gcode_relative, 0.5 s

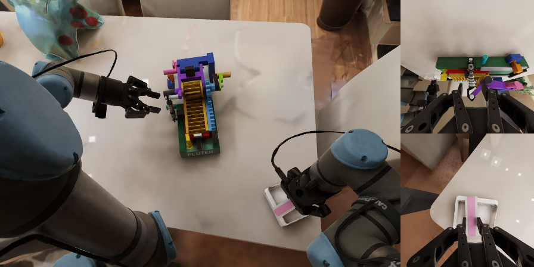R 269 -169 37, -10 14 -99, 79 61 0, 31. L 491 267 133, 21 -79 -58, 97 26 0, 51. Camera 84 12 758, 45 15 -88, 16 -98 -8

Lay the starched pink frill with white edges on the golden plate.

T1 G91 G1 X-0.7 Y-0.4 Z12.1 A0.0 B0.0 C0.0 S0.0
T2 G91 G1 X0.0 Y0.0 Z0.0 A0.0 B0.0 C0.0 S51.7
